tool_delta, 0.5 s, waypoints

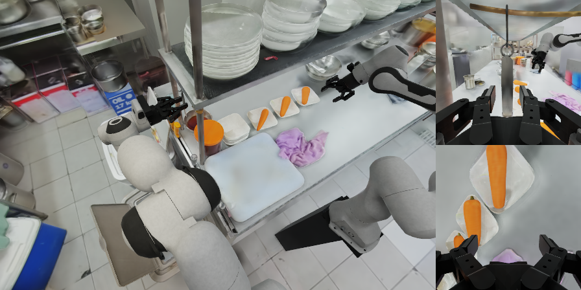R 607 775 781, -44 89 11, 82 45 -35, 85. L -141 640 589, 85 0 53, 53 0 -85, 34. Camera 946, 2 86 51, 100 -2 0

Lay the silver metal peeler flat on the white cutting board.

R500500500500500500500 L500500500499500500466
